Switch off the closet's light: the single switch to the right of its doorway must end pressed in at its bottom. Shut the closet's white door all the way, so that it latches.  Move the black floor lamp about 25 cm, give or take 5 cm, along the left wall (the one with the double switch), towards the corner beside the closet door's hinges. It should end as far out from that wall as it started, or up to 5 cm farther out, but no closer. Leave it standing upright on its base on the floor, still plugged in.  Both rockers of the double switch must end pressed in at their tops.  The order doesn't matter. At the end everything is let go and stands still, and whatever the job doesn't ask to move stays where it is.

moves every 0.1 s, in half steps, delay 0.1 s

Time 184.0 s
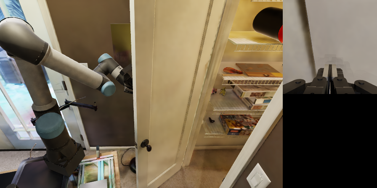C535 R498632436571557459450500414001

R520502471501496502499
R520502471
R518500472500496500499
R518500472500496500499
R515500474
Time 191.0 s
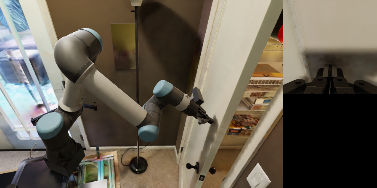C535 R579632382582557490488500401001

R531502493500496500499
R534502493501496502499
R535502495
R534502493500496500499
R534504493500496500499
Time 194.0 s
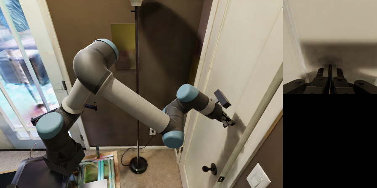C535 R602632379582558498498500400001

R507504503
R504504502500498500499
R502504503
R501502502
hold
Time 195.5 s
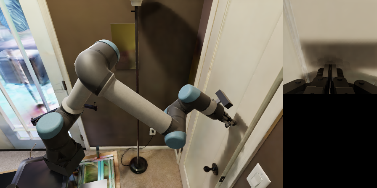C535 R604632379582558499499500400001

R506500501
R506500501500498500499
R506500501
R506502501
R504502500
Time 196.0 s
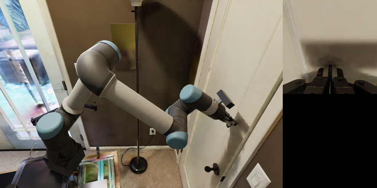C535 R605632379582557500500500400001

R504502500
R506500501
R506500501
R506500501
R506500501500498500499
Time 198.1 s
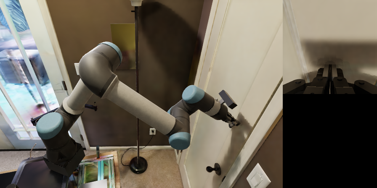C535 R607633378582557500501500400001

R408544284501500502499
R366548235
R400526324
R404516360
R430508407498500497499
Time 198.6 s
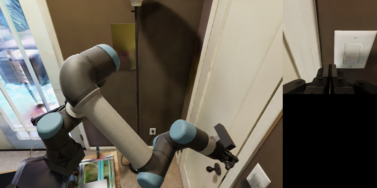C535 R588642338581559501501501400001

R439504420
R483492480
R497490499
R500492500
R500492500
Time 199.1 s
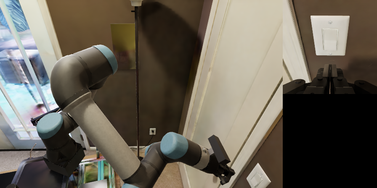C535 R580644328582558500500500400001

R498494501
R498496501
R500498500
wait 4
R515512498
R553544495
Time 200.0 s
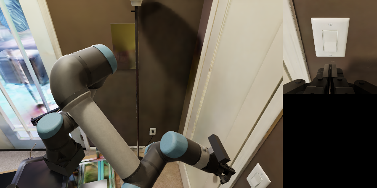C535 R580643328582557500500500400001

R598586495
R626622502
R617628510
R583602512
R539554509
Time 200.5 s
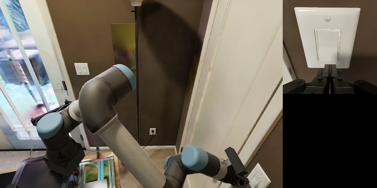C535 R601662327582557500500499400001

R509520504
R499508503
R499508503
R499508503
R499508503
R499506503
R501504502
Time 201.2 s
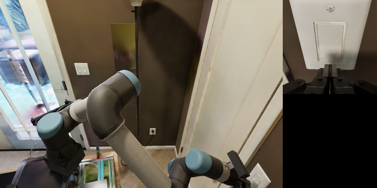C535 R604666328582557500500500400001

R500504500
hold
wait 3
R503500501
hold
R504500500
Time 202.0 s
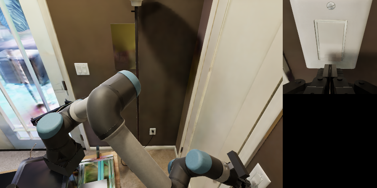C535 R604667328582557500500500400001

R506500499
R507500500
R507498500
R507498500
R506498499
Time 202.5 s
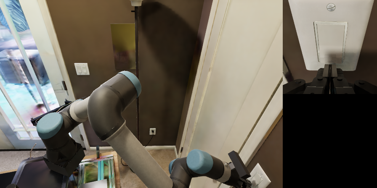C535 R605667328582557500500500400001

R504500500
R503498501
R504498500
R506498501
R504498500
hold
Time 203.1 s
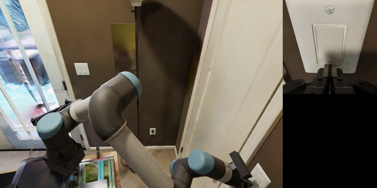C535 R606667328582557500500500400001

R503498501
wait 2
R503500501
hold
R503500501
hold
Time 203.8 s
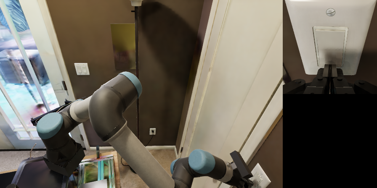C535 R607667328582557500500500400001

hold
hold
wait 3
R469462500500500500540
R438424499500500500540
R414390497500500500540
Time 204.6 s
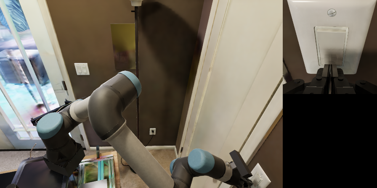C535 R604664328582558500500500400010

R414386497500500500540
R444424497499500498540
R475462497499500498540
R498492497499500498529
R498494497500500500516
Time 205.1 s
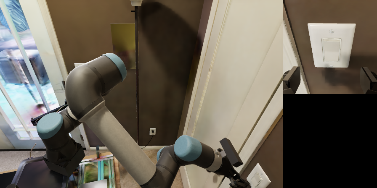C535 R592649328582558500500500400075

R498494497
R498492497
R499494498
R499496498
hold
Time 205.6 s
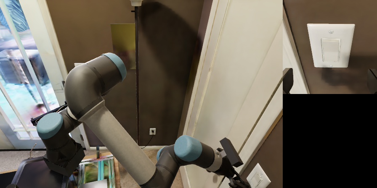C535 R592648328582558500500500400085

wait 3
R501496516
R502490556500496500500
R502480617499490498500
R494470680499486498500
R482460737498482497500
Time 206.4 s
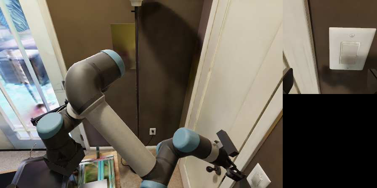C535 R591646341582557503504500400085

R459454779498480497500
R432450811498476497500
R445468708499484498500
R422466716498482497500
R387462739500480496500
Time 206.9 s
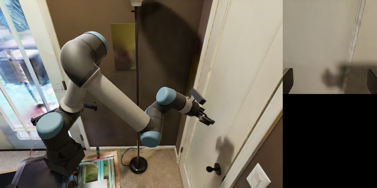C535 R581637396582556514519498402085

R396466715500480496500
R374466703500480496500
R338466713501478494500
R353470692501480494500
R339470668503480493500
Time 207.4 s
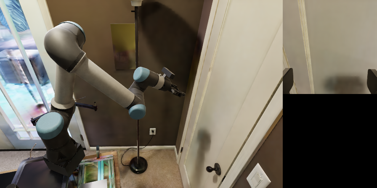C535 R551629446580552528535497406085

R310474660503478493500
R329476641502482496500
R328480614504482495500
R314480602505480497500
R247478619507474493500
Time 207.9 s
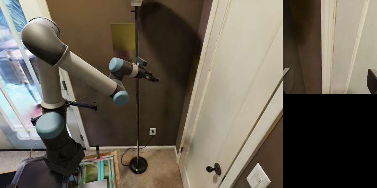C535 R515624476578549540547497412085

R272480585508478495500
R301488555507480496500
R340492534506482499500
R381496517503488498500
R427498508503492498500
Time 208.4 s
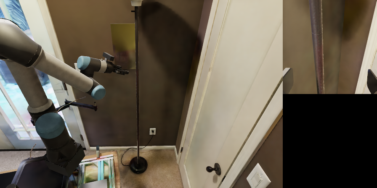C535 R469620492571543555561500421085

R467498504
R491500501
hold
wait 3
R517500516
R560502552
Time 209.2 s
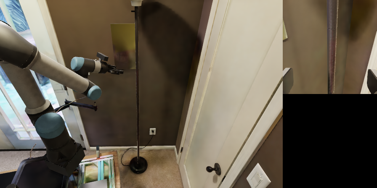C535 R463620492570542558563500423085

R616508595
R650522621
R649534615
R607536582
R552522538
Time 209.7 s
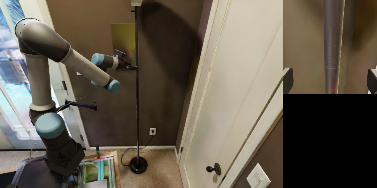C535 R488623513570542558564500423085

R515510509
R502504499
R502504499
R502504499
R503504501
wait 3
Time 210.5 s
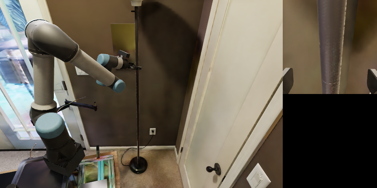C535 R492625516570542558564500423085

hold
R500500500500500500460
R502498499500500500460
R502496499500500500460
R502496499500500500460
R499494498500500500460
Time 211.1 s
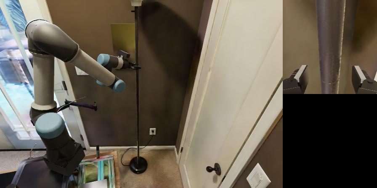C535 R492625516570543557563500423046

R499492498500500500460
R499492498500500500475
R500492500502500499479
R500492500502500499479
R500492500502502499479
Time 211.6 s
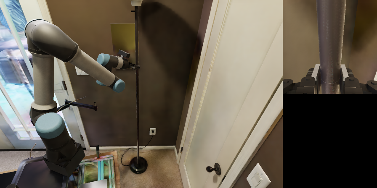C535 R492625516570543557564500423021

R499494498
R500494500
R500494500
R500494500
R500494500
R500484500
R500476500
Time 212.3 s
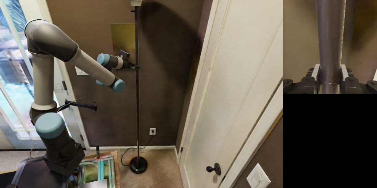C535 R492625516570543557563500422021

R500468500
R501462502
R502458503
R502456503
R504456502504500495490
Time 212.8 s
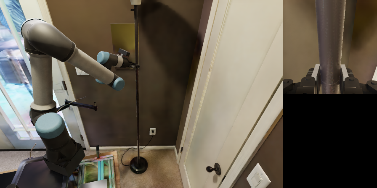C535 R492623515569545556563500422021

R502454503504500495490
R502456503504500495490
R502458503504500495490
R501464502504500495490
R502468503504500495490
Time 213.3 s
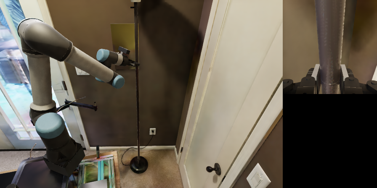C535 R492620515569545556563500422021

R502470503504500495490
R502472503504500495490
R501472502504500495490
R501472502504500495490
R501472502504500495490
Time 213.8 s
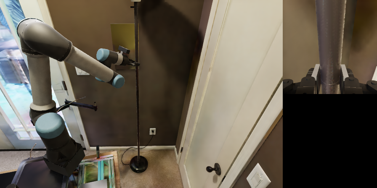C535 R492619515569545556563500422021

R501474502504500495490
R501474502504500495490
R502474503504500495490
R501474502504500495490
R501474502504500495490
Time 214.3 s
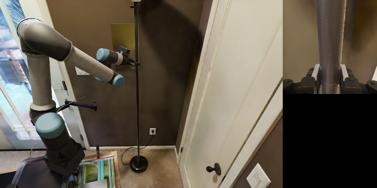C535 R492619515569545556563500422021

R507478500504500495490
R513482502504500495490
R523482500504500495490
R531478500504500495490
R531476500504500495490
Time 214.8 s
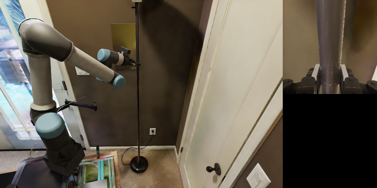C535 R494619515569545556563500422021

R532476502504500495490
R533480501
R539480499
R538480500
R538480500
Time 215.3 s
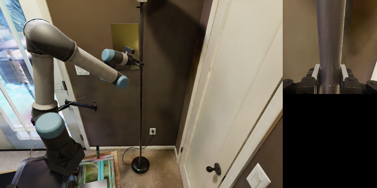C535 R500619514569544557563500422020

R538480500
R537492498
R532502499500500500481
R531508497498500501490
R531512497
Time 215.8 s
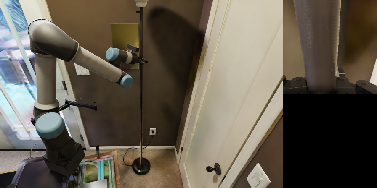C535 R508614514571541558563500423003

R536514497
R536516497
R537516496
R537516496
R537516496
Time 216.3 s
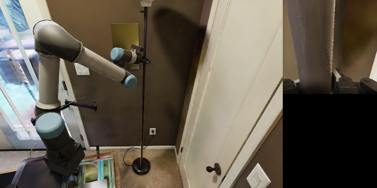C535 R515614513571541558563500423000

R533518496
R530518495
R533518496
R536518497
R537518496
